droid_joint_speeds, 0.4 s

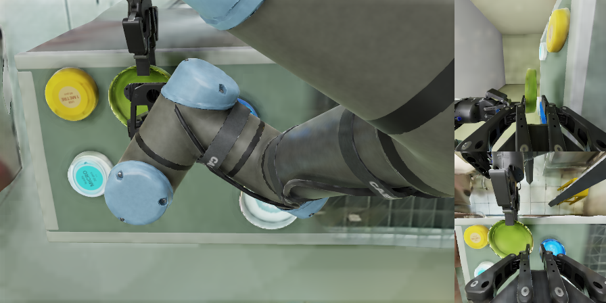R joints -260 -113 -122 -34 90 145, -512 -262 -9, 0 0 -100, 71 -71 0, 26. L joints 149 -174 -97 92 77 90, -513 -174 -63, -71 -70 0, 0 0 -100, 38. Camera -188 -180 852, -34 -20 -92, 67 -74 -9

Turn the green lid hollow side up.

[-0.01, -0.08, 0.02, 0.06, 0.00, -0.01, 0.70, 0.00, 0.00, 0.00, 0.00, 0.00, 0.00, 1.00]
